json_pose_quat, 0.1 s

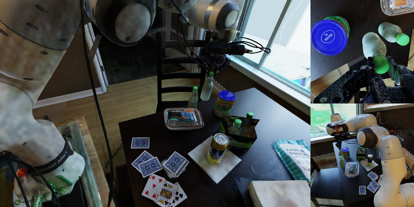R 736 23 237, -2 4 -100, -75 66 4, 25. Camera 161 -405 629, 38 66 -65, 85 -52 -3
{"arm": {"position": [0.736, 0.023, 0.237], "rotation": [0.000, 0.411, -0.912, -0.019], "gripper": 0.025}}

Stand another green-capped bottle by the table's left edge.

{"arm": {"position": [0.739, 0.027, 0.196], "rotation": [0.001, 0.403, -0.915, -0.002], "gripper": 0.000}}
